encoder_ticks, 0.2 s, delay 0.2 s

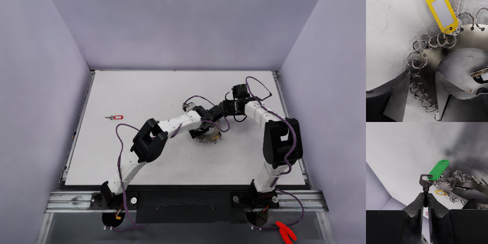R joints 9 103 69 -26 -8 96, 422 -176 91, 47 22 -85, -87 -4 -49, 8. L joints -54 138 116 -60 -27 -82, 331 -63 20, 44 19 -88, 49 -87 6, 40. Camera -163 4 964, 51 0 -86, -1 -100 0
2155,3216,2829,1753,1958,3135,8,1434,3620,3363,1362,1737,1110,40

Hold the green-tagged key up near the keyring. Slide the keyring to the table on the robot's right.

2156,3206,2807,1763,1957,3135,3,1433,3622,3369,1359,1733,1114,0
